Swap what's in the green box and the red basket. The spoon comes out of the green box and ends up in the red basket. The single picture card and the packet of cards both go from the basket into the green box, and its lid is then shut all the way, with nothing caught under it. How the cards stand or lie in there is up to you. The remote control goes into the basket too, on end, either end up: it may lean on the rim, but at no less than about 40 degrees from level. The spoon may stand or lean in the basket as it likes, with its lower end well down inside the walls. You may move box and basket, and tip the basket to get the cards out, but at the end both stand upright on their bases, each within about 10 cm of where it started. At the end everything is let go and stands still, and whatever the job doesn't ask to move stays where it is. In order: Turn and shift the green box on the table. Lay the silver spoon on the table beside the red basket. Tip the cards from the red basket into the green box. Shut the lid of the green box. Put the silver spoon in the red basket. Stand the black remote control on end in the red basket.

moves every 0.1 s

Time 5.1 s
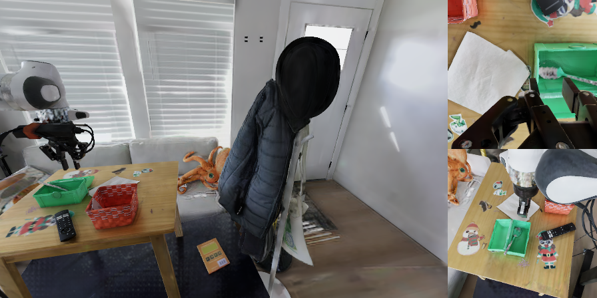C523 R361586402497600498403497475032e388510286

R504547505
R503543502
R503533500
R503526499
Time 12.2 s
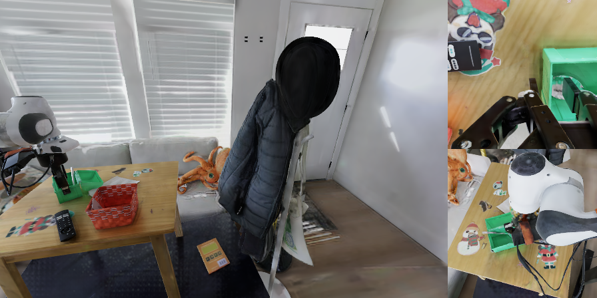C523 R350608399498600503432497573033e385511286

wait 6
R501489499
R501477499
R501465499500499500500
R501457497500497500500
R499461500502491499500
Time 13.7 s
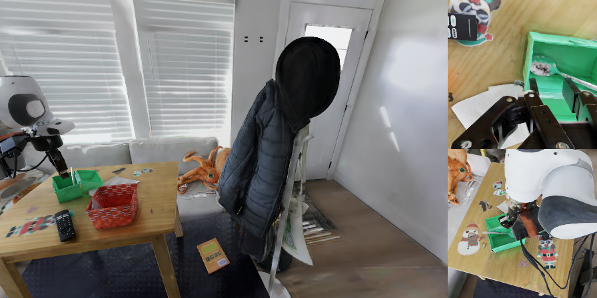C523 R349593404498599510420493559033e385510284

R490489513508474498500
R490490515509473498500
R490490516509473498500
R490491516508473498500
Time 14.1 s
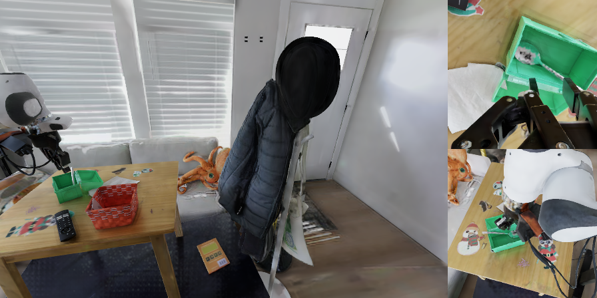C523 R346590409496598518408490537033e385510284

R490492516508473498500
R490492516509472498500
R490492517509472498500
R490493518509472498500
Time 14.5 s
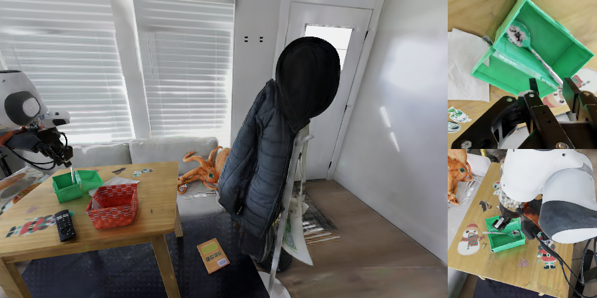C523 R343587414493596526401490511033e385510284

R490494518508473499500
R489495518508473499500
R488494518508473500500
R487493519508473500500
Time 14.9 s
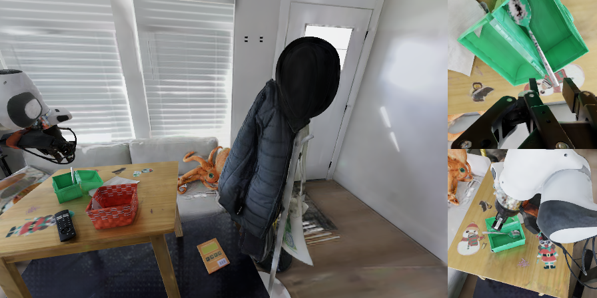C523 R341585419489594532401493486033e385510285

R486493519508473500500
R487493519508474501500
R488493518507477501500
R489494516506480501500
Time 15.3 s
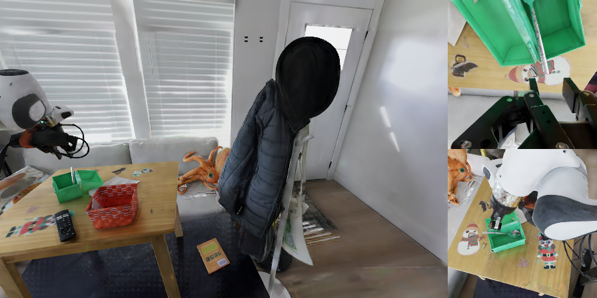C523 R339583423483592536407497463033e385511286

R491496512504486501500
R491496511504487501500
R491496510504487502500
R491495511505486502500
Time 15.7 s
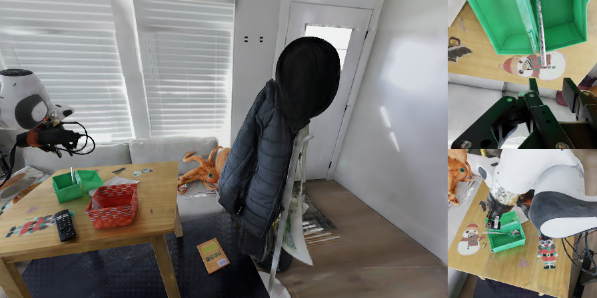C523 R337582425479591537412499453033e385511288

R491495512505486502500
R493496510504488501500
R493497508502492502500
R494498506502494502500
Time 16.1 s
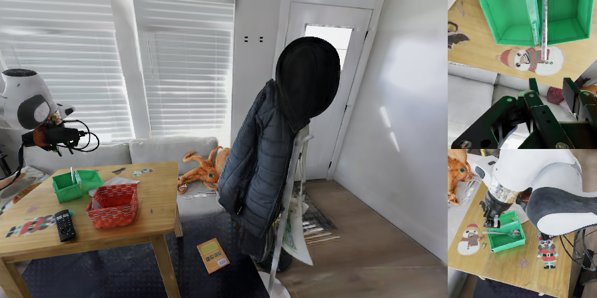C523 R336581427477590538416501445033e385512289

R494499505501496502500
R495499504501496502500
R495499503501497502500
R497499503501498502500
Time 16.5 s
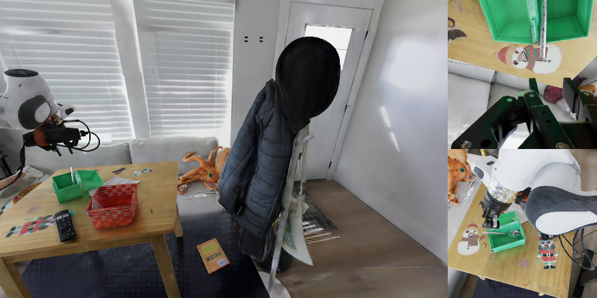C523 R335581428475589538418501443033e385512289

R498499502
hold
hold
hold
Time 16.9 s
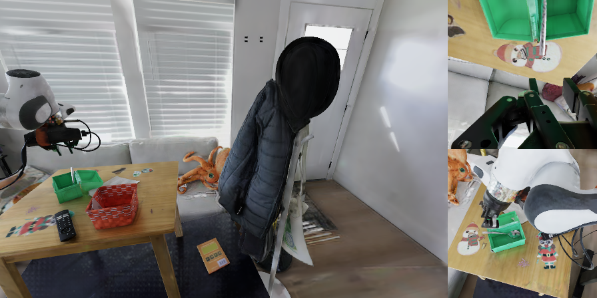C523 R335581428474589538418500443033e385512289

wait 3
R501501485499497499500
R502503470499494498500
R503503464499494498500
R506503453499493497500
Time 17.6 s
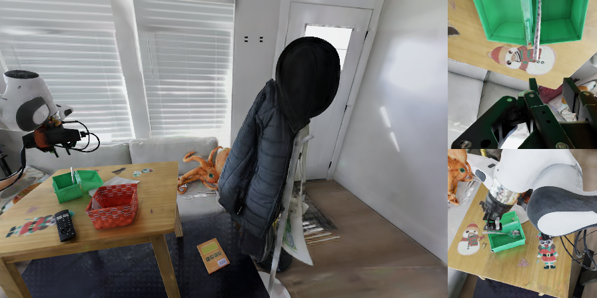C523 R334582425473589536421501439033e386511287

R508502448499493497500
R509502448499493497500
R509501457500496498500
R509502462500496498500
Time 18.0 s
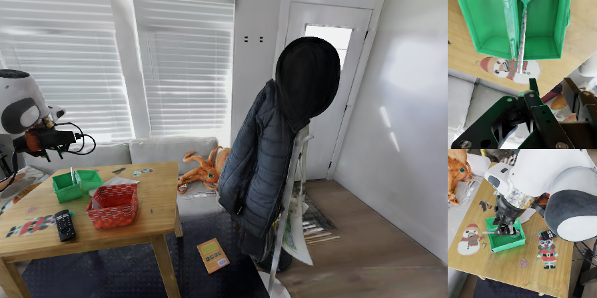C523 R334582415472590534425502434033e387508280

R509503466500497498500
R508503468500497498500
R507503471500497498500
R507502474
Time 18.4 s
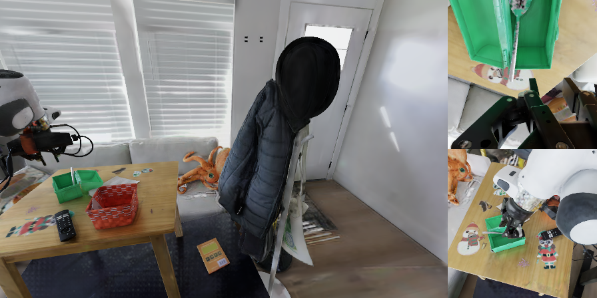C523 R335582409472590533428502431033e388507275

R506502476
R506502477500498499500
R506502477
R506501478
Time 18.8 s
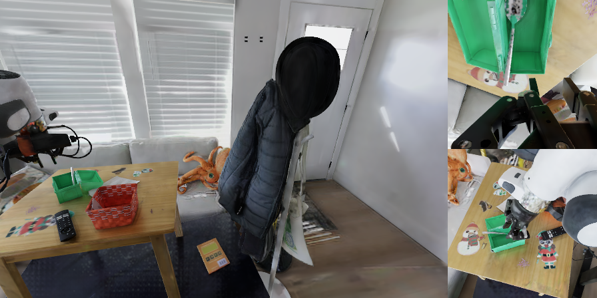C523 R335582406472590532429503430033e388506272

R506501481
R505501484
R505501486
R505501488
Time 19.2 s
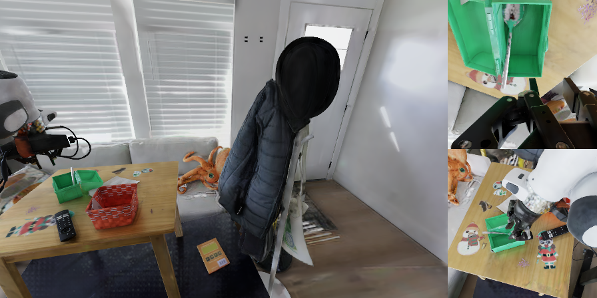C523 R336583404472591532429503429033e388506270

R504500490
R503500493
R502499496
hold
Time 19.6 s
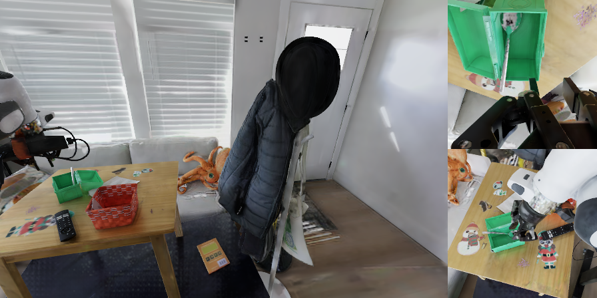C523 R337582401472591532429503429033e389505268

hold
R499501502
R499501503
R499501503
R499501503
R499501503
R499501503
R499501503
R499501503
R499500502
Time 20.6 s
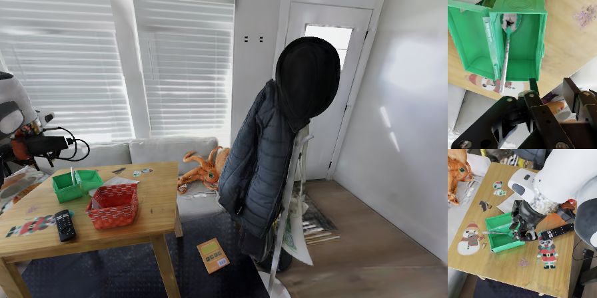C523 R337583401472591532429503430033e389505267

R499499502
R499499502
R499498502
R499499502
R500499501
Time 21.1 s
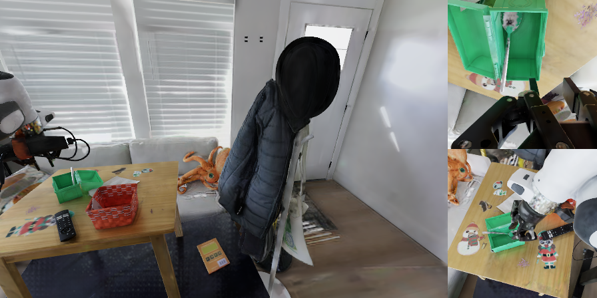C523 R337583402472590532429503430033e389505268

hold
hold
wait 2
R498515501
R496529504
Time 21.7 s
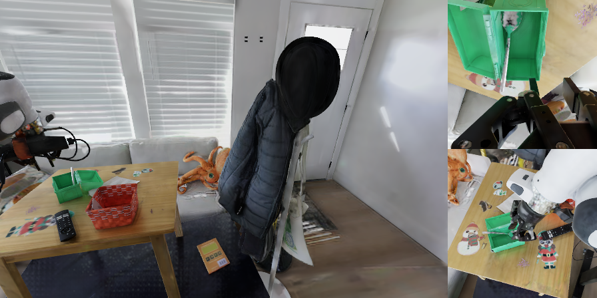C523 R337584402472591532429503429033e389505269

R495541507
R495546507
R496539505
R497531503
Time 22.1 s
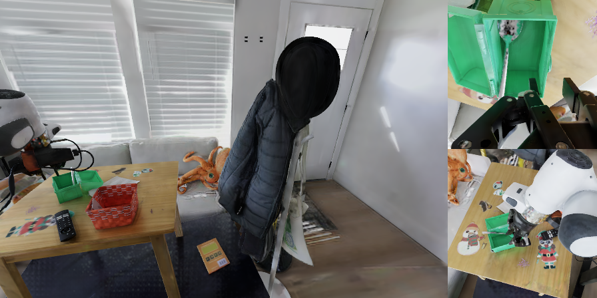C523 R335596405472591531429503429033e387507275

R497524501
R498519500
R498517499
R498514498
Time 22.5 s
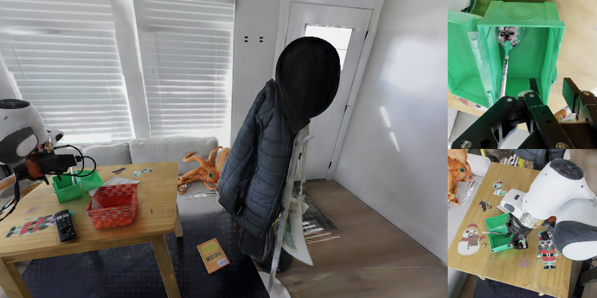C523 R334602406472591531429503429033e386508278

R499511498
R499510497
R499509497
R499510497
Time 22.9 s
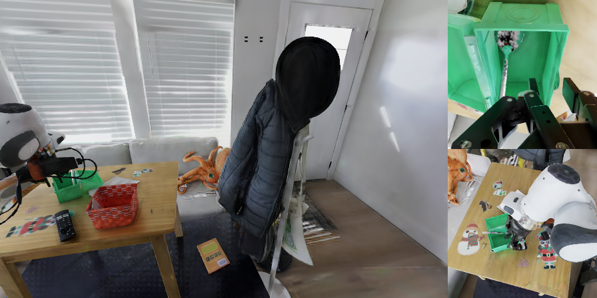C523 R334604407472591531429503429033e386508280

R499511497
R499509497
R499506496
R499503496
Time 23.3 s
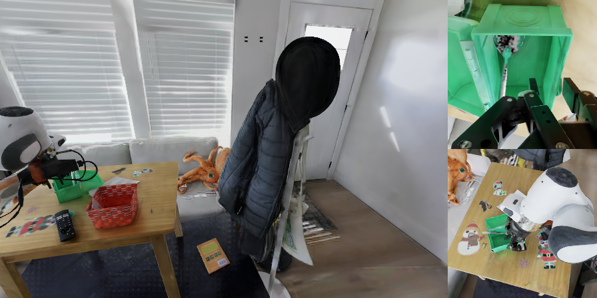C523 R334607407472591531429503429033e386509281

R500501496
R500501496
R500501496501500500468
R500501495501500500468
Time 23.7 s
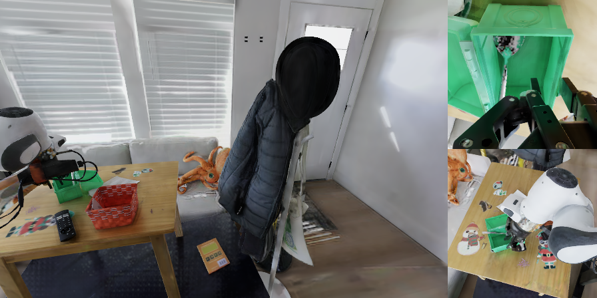C523 R334607407472591532429503429024e386509281

R500500495501500500471
R500499496500500500481
R502498497500500500491
R503497498
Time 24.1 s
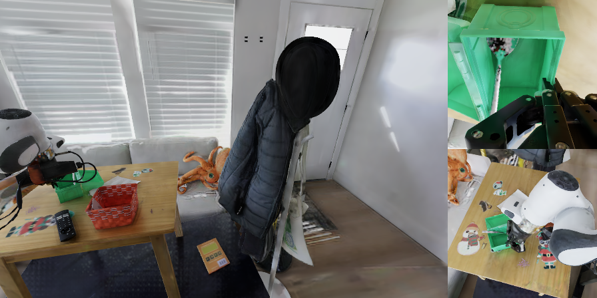C523 R333607407472591532429503429003e386509281

R503497498
R502498498
R501498499
R500498500
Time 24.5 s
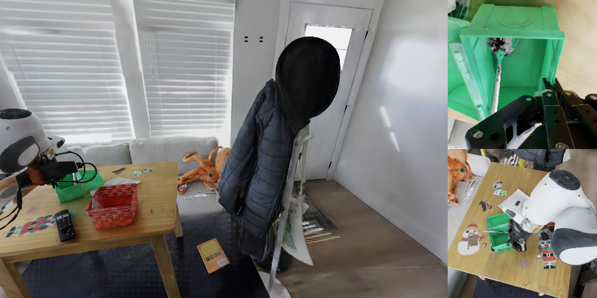C523 R334607406472591532429503430003e386508280

R499498500
hold
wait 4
R493491492
R487482484
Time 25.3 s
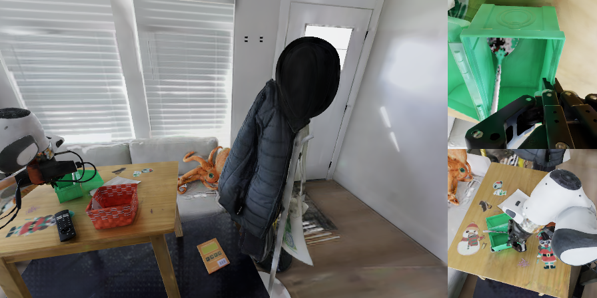C523 R333606405472590532430503429003e386508279

R483485479
R484491477
R487500478
R491505482
